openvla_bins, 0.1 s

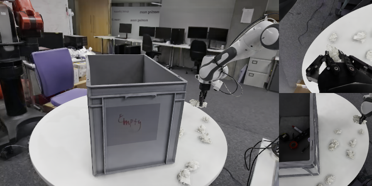R 439 77 1306, -1 91 41, -50 35 -79, 41. Camera 649, 5 -93 -37

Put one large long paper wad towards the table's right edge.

131 130 137 127 134 131 6
